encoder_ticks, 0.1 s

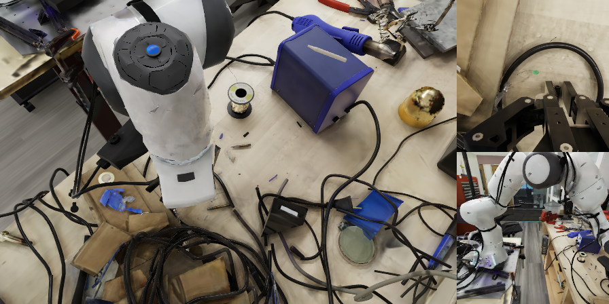R joints -21 45 4 -95 -3 142 -23, 650 -201 13, 0 0 -100, -12 99 0, 15. Camera 824 -305 555, -30 33 -89, 75 66 0
1810,2560,2096,964,2010,3660,1791,15

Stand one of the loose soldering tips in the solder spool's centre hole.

1811,2563,2095,970,2008,3652,1793,0
